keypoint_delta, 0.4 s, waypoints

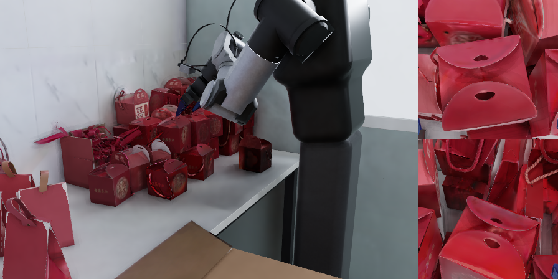R 31 238 1519, -73 58 36, 41 -4 91, 103. L -81 252 1337, -60 73 34, 50 1 87, 102. Camera 483, 0 25 97, 100 0 0

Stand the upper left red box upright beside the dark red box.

L466497523513525483531526463
